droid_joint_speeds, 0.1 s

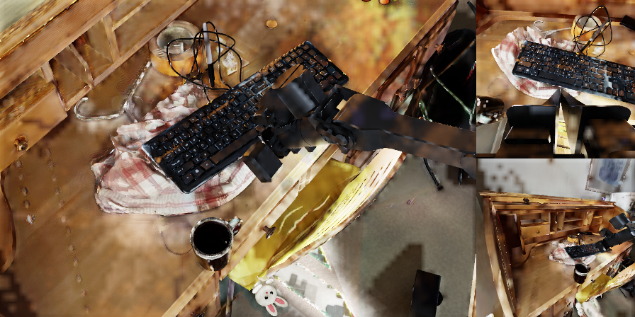R joints 3 123 99 -26 1 -1, 566 30 127, 64 2 -77, 6 -100 2, 0. Camera 225 523 1049, 32 -40 -86, -77 -64 0

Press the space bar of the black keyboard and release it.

[0.01, 0.48, 0.44, -0.02, 0.01, 0.01, 1.00]
